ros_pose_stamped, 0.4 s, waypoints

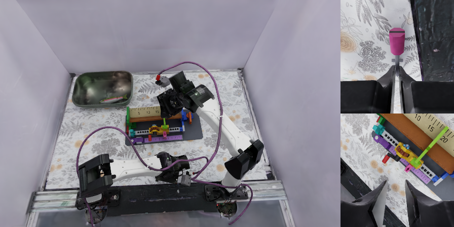R 310 -24 260, 28 58 -76, 65 -70 -30, 31. L 87 4 34, -2 -5 -100, -97 25 1, 5. Camera -81 -27 966, 48 -3 -88, -4 -100 1
right_pose: {position: {x: 0.3105, y: -0.0237, z: 0.2596}, orientation: {x: -0.890, y: -0.298, z: -0.241, w: 0.247}}
right_gripper: {position: 0.0313}
left_pose: {position: {x: 0.0874, y: 0.0038, z: 0.0342}, orientation: {x: 0.612, y: -0.791, z: 0.013, w: 0.026}}
left_gripper: {position: 0.0050}

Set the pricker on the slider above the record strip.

right_pose: {position: {x: 0.3103, y: -0.0238, z: 0.2596}, orientation: {x: -0.890, y: -0.298, z: -0.241, w: 0.247}}
right_gripper: {position: 0.0321}
left_pose: {position: {x: 0.0893, y: -0.0004, z: 0.0466}, orientation: {x: 0.611, y: -0.791, z: 0.027, w: 0.032}}
left_gripper: {position: 0.0000}
